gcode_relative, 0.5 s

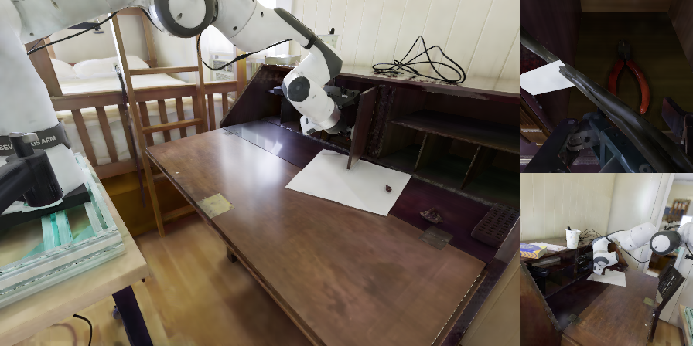R 852 -224 39, 82 -4 -57, -5 -100 0, 62. Camera 41 -679 354, 57 67 -47, 76 -65 0

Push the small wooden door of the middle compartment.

G91 G1 X-110.5 Y6.5 Z25.7 A0.0 B0.1 C0.0 S61.7
